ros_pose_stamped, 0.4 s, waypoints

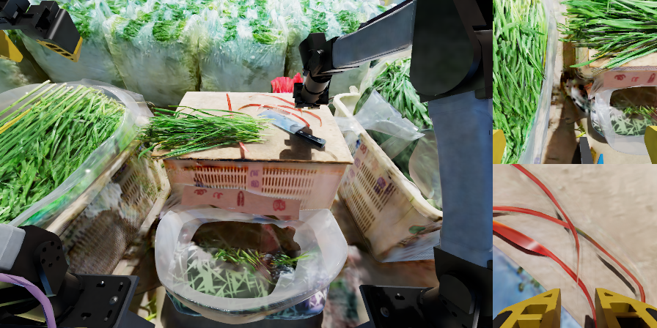R 562 -177 75, 61 -6 -79, -9 -100 0, 19. L 279 346 306, 45 -2 -89, -1 -100 2, 93. Camera -73 -1 404, 72 2 -69, 4 -100 0
right_pose: {position: {x: 0.5616, y: -0.1769, z: 0.0749}, orientation: {x: 0.944, y: -0.040, z: 0.326, w: 0.016}}
right_gripper: {position: 0.0193}
left_pose: {position: {x: 0.2793, y: 0.3457, z: 0.3059}, orientation: {x: 0.973, y: -0.003, z: 0.233, w: 0.009}}
left_gripper: {position: 0.0930}

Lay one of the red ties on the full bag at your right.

right_pose: {position: {x: 0.5739, y: -0.1740, z: 0.0820}, orientation: {x: 0.936, y: -0.052, z: 0.348, w: 0.023}}
right_gripper: {position: 0.0180}
